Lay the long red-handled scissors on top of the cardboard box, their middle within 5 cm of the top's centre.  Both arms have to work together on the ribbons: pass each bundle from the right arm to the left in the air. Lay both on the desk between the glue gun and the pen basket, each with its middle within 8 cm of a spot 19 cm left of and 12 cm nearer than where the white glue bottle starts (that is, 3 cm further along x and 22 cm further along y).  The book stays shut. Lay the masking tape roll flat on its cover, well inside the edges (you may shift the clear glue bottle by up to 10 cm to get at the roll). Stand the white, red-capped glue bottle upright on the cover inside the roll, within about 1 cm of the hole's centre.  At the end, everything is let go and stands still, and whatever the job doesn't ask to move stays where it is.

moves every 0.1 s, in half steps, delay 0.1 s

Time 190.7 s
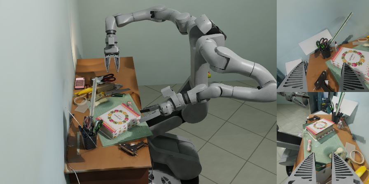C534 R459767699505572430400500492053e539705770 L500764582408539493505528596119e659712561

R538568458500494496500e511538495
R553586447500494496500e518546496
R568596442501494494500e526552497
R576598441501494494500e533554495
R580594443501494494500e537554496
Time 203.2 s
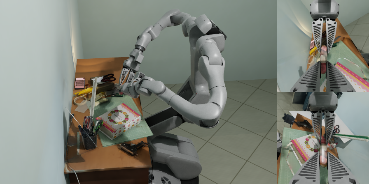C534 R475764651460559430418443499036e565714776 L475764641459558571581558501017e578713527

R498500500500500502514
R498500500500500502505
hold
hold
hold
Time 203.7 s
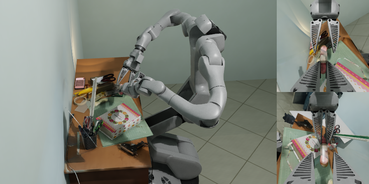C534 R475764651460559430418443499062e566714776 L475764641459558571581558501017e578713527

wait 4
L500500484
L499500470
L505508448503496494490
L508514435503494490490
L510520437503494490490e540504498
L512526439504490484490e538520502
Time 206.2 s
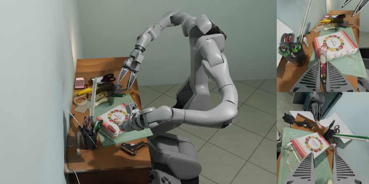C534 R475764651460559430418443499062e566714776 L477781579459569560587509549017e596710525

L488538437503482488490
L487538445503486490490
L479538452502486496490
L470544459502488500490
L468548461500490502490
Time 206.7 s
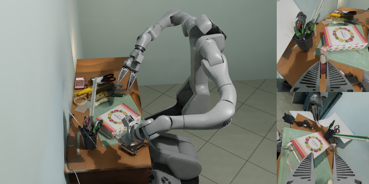C534 R475764651460559430418443499062e566714776 L474792565458571556580500560017e592709525

L474524473500492502490
L479522486
L485534492500496502490
L483532492
L484526494
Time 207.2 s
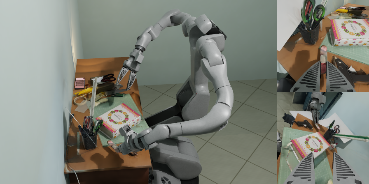C534 R475764651460559430418443499062e566714776 L470802560455571554577500564017e589714526

L486520495502498502490
L488510497
L492510499e492496499
L494510501e492494499
L494506499
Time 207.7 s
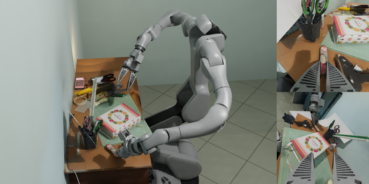C534 R475764651460559430418443499062e566714776 L469808559454571553576500565017e587716527

L494504501
L494506503
L494508503
L494506501
L496502502
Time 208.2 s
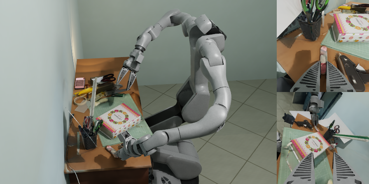C534 R475764651460559430418443499062e566714776 L468810559454571553576500565017e586717527

L496498502
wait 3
L498500502500500500517
L500500500500500500517
L500500500500500500515
hold
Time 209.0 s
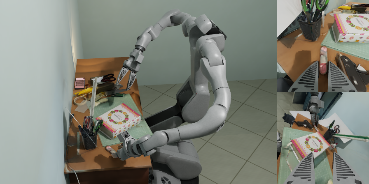C534 R475764651460559430418443499062e566714776 L468810559454571554576500565030e585717527

hold
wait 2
L502486496
L505470492
L511450495
L520440500500502500500
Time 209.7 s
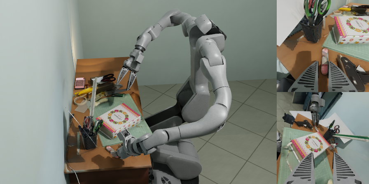C534 R475764651460559430418443499062e566714776 L467805558453570553576502565031e587715527

L525440533495512508500
L530450567493520511500
L529454593494524516500
L529452599494526518500
L529452599492528519500
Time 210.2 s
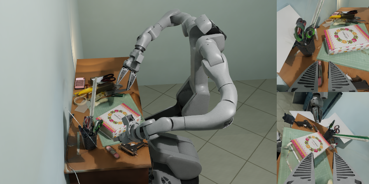C534 R475764651460559430418443499062e566714776 L471789570452567556582513555031e594709525

L527450599492528519500e526512505
L525448599492526521500e522514504
L522444601494526522500
L522446601492526521500
L519442596492526521500
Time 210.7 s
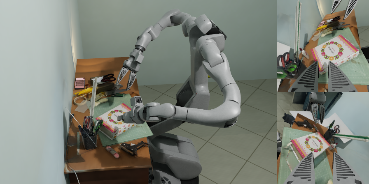C534 R475764651460559430418443499062e566714776 L476775594453563562588533534031e599709526

L521440596492526521500
L519440596492526521500
L517438596492528523500e476500498
L517440596490528523500e470502499
L511444577492522519500
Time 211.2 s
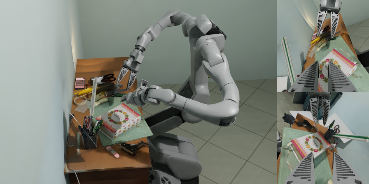C534 R475764651460559430418443499062e566714776 L480762618456559568586551511031e596707525

L507456557494516516500
L501478526497508508500
L501492508e496508502
Le500510502
hold
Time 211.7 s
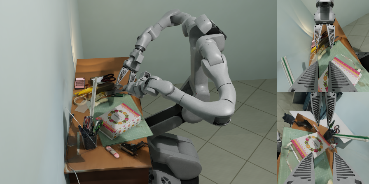C534 R475764651460559430418443499062e566714776 L481755627458557570581558501031e592707525

hold
hold
R479500512496510496500e500508498
R423506545487532487500e501528492
R365526589476560476500e502554482
R339556625469580465500e497574470
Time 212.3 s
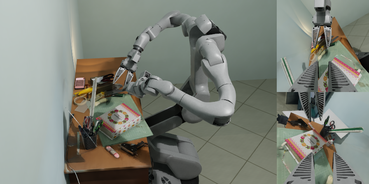C534 R466766657453557433415449515062e566718775 L482755628458557570581558501031e592707525

R362596633470584455500e490584457
R408626616473576447500e479584448
R457632574477560448500e473574445
R493614535484542456500e473558451
R505572509491522471500e479536466
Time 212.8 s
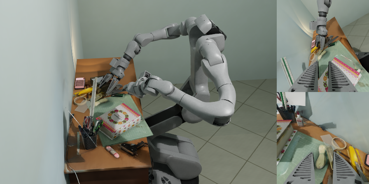C534 R443794684443568454432492573062e563736765 L482755628458557570581558501031e592707525

R504526498497508488500e489514485
hold
hold
R503500494
R503500494
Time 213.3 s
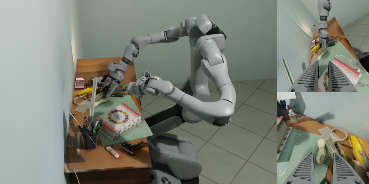C534 R444800685446572456437500578062e561740761 L482755628458557570581558501031e592707525

R502500498
hold
hold
R500508496500500500490
R497516494500500500490
R492516495500500502495
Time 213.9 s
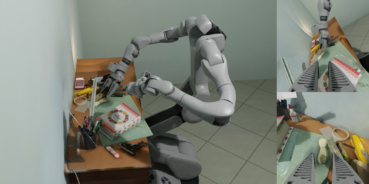C534 R445802683447572456436500577054e560740761 L482755628458557570581558501031e592707525

R488510499
R490510497
R492510497
R490506497
R492506497
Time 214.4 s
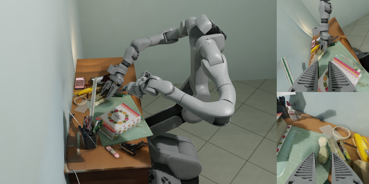C534 R443805683446572456437500577051e560741760 L482755628458557570581558501031e592707525

R492506495
R492506497
R492504497
R494504497
R494504497
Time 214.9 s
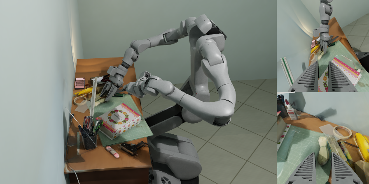C534 R443807682446572456437500577051e560742759 L482755628458557570581558501031e592707525

R492506499
R492506499
R494504497
R494504497
R492504497
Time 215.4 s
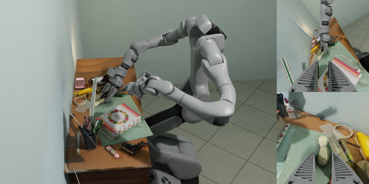C534 R442809681446572456437500577051e560743758 L482755628458557570581558501031e592707525

R492504497
R494502497
R496500500
R496498502
R496500502
R496500502
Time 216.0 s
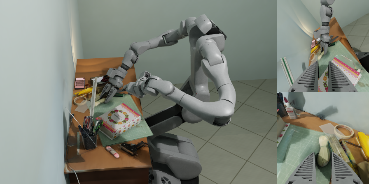C534 R442810681446572456437500577051e560744757 L482755628458557570581558501031e592707525

hold
hold
hold
R500500500500500500460
R500500500500500500460
R500500500500500500468
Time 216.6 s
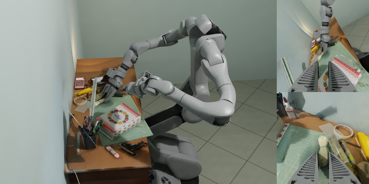C534 R441810681446571456437500577032e560744757 L482755628458557570581558501031e592707525

R500500500500500500470
R500500500500500500470
R500500500500500500470
R500478500502494502490
R500456500503488506490
R509432493507480515490
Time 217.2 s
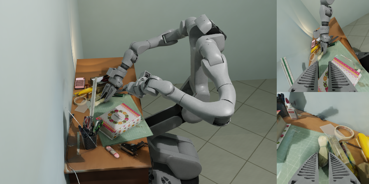C534 R442808680447571454434499576031e560742759 L482755628458557570581558501031e592707525

R517424486508474519490
R537436473510470519490
R547448468510470519490
R554452465510468521490
R554456465510468521490
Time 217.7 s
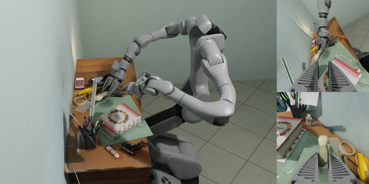C534 R448791674447565446420482558031e561732767 L482755628458557570581558501031e592707525

R556458463510470519490e522472520
R556456463510470519490e523480514
R562462458510468517490
R562464458510468517490
R556458461510468519490e515482510
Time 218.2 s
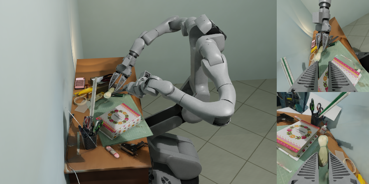C534 R460778665450561438413462533031e566724773 L482755628458557570581558501031e592707525

R558458461510468519490e518496504
R560462458509470515490
R560460458510470517490
R545466468509476515490e508508497
R541480474505480509490e511530491
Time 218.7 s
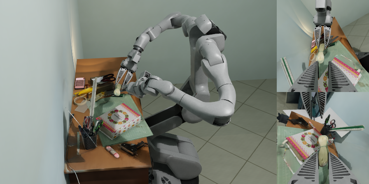C534 R471766656457559431416445505031e568719775 L482755628458557570581558501031e592707525

R518484484502490504490
R503488494
R500496498
hold
hold
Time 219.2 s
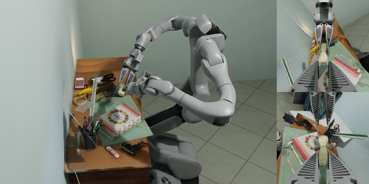C534 R475764653460559430418443499031e569722774 L482755628458557570581558501031e591707525

L488514517500500500534
L479526532500500500534
L469520527498498502519
L475504512e479528506
L477500510e485538509
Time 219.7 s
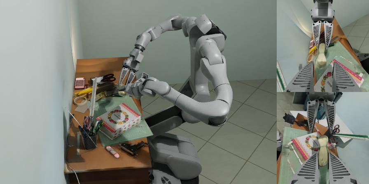C534 R475764653460559430418443499031e569722774 L479760633459558570582557501064e586708525

L484504519
L484506517
L485504511
L485504507
L485504505
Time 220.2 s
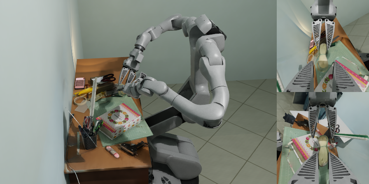C534 R475764653460559430418443499031e569722774 L477762637459558570582557501064e582714527

L488504503
L488502503
L490504503
L490504503
L490502501
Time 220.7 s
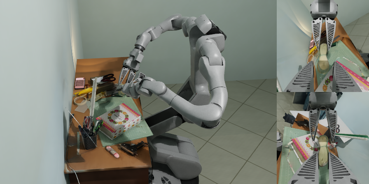C534 R475764653460559430418443499031e569722774 L476764639459558570582557501064e580715527

L492500499
L494500497
L496500496
L496500498
L496500498
L496500498
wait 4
L500500500502500500460
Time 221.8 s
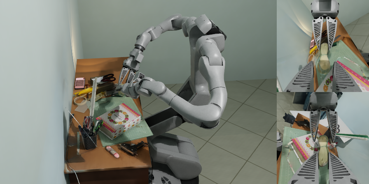C534 R475764653460559430418443499031e569722774 L475764639458558570582558501064e579716528

L500500500502500500460
L502500500500500500460
L502498502500500500469
L502498502500500500469
L500498500500502500469
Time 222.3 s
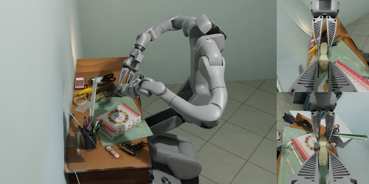C534 R475764653460559430418443499031e569722774 L474764639458558570582557502032e579716528

hold
hold
hold
hold
R502500500500500500533
R502500500500500500533
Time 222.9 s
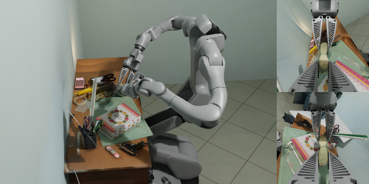C534 R475764653460559430418443499032e569722774 L474764638459558570582557501032e579716528

R502502500500500500530
R498500500498502500507
R498500500
hold
hold
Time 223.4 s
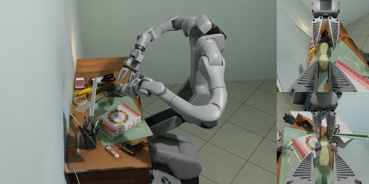C534 R475764653460559429418443499062e569722774 L474764638458558570582558501032e579716528

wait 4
L501500486
L501500472
L503510446500496496490
L507518430501492492490
L510524435501494490490
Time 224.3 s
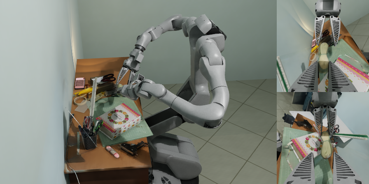C534 R475764653460558429418443500062e569723774 L473762631457557570582558503032e583713527

L512530437503490486490
L509530431504486482490e536508501
L513536429504484480490e532512503
L509532431506482478490
L509534429506482478490
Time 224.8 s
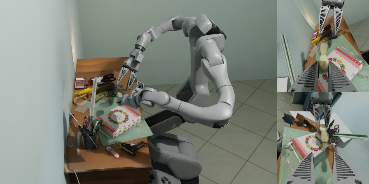C534 R475764653460558429418443500062e569723774 L474767614457559568587548514032e591712526

L507532426504482478490
L507532428504482478490
L507530426506482480490
L505530426506482480490
L507532428506482478490
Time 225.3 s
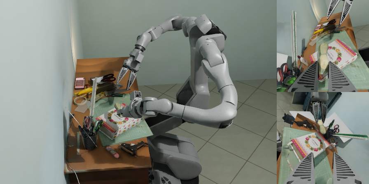C534 R475764653460558429418443500062e569723774 L475773597457563564590532529032e596711526

L505528426504482478490
L505526426504482480490e501474494
L505524424504482480490e499472494
L506528422504482480490
L505526424504482480490
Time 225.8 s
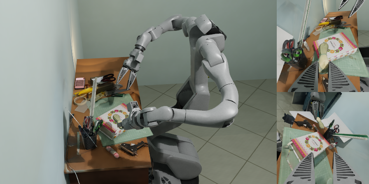C534 R475764653460558429418443500062e569723774 L476779579458567561589515544032e596708525

L495526427504482482490
L487530430504484484490
L484524438503486488490
L467522447501488494490
L456532456500488498490e460502500
